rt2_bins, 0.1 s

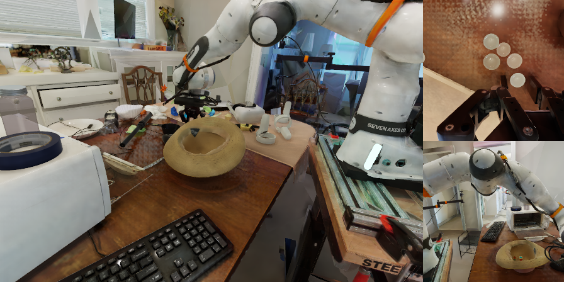R 657 -286 12, 0 0 -100, 100 9 0, 34. Camera 285 666 414, 24 -88 -42, -95 -30 7

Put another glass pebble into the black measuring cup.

0 127 128 131 128 128 128 158
